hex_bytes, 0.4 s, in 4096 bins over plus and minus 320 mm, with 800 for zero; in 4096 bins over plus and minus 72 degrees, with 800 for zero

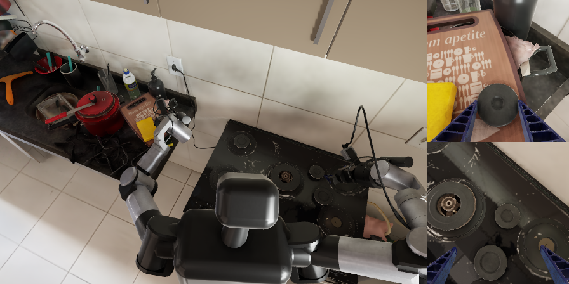R 505 989 489, -23 81 54, 92 0 39, 102. L -258 1024 815, -36 58 73, 89 -2 46, 52. Camera 1162, -1 84 54, 100 1 0

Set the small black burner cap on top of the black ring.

80080080080080080000688D8057A28008017FF9DB
